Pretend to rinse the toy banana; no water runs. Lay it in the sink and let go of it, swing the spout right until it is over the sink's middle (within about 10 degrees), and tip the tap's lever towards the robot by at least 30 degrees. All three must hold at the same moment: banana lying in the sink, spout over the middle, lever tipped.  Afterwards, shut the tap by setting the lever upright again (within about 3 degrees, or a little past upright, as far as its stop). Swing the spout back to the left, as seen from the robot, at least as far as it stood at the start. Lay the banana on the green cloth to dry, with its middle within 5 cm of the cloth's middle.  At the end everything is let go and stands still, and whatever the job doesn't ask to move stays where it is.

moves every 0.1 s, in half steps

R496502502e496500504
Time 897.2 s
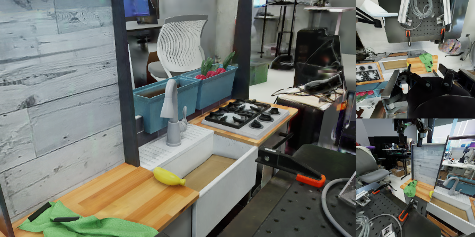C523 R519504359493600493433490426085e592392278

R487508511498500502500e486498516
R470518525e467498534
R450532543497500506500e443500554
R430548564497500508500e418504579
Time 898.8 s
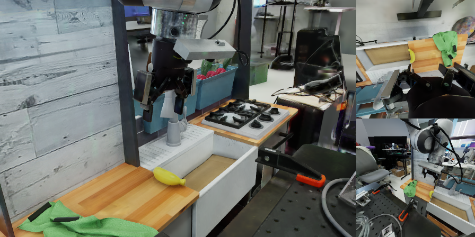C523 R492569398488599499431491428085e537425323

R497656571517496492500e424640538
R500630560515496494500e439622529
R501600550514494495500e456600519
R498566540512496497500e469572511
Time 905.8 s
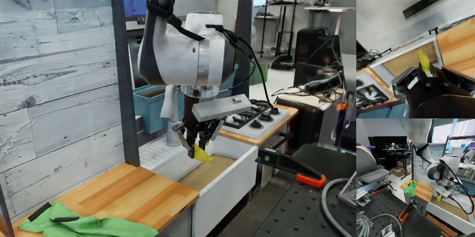C523 R513600423498600510411503454025e529456335

R521562582499516506490
R512580575499514506490
R503588564499512506490
R491596551501508506490
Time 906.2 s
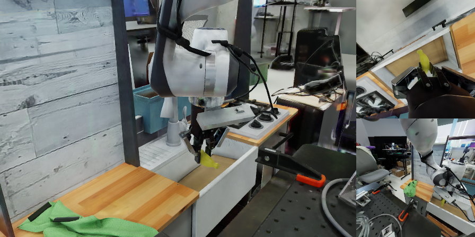C523 R517610430499600509408503460025e532467340

R482594542501506506490
R478588537501504508490
R477570533499502508490
R479556532499502508490
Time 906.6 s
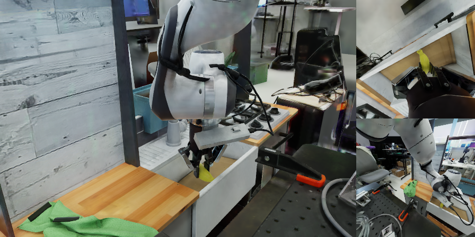C523 R516622431500600510408504462025e533479341

R481546530499502508490
R483536530499502508490
R487532528499500508490
R489528525499500508490
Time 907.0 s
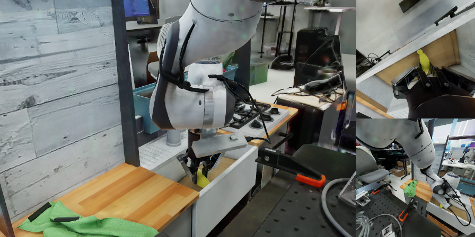C523 R515627432499599510407503462025e534485341

R490520523499500506490
R490518521499500506490
R490516519499500506490e530528517
R492518519499500506490e532530517
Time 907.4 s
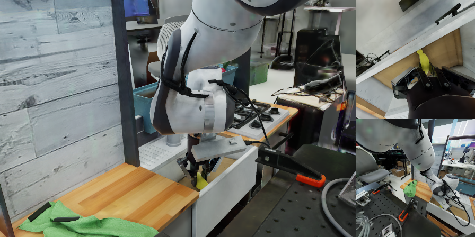C523 R515630432499599510408503462025e535488342

R492516519499500506490
R494512523499500508490
R492506523499500508490
R492504521499500506490
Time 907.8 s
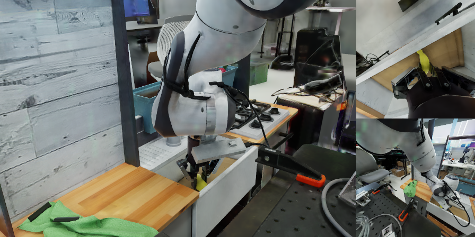C523 R515631433499600510407503462025e537490342

R492504519499500506490
R492504517499500506527
R494504515499500506527
R495502511498500504527
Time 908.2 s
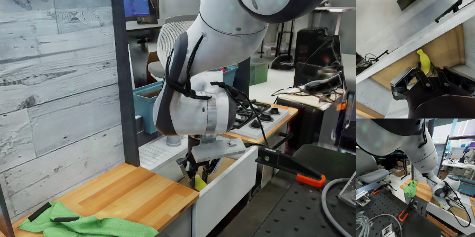C523 R515632434497600509407501463037e538491343

R495500507500498502519
R494498503500498502511
R494498499
R496498496
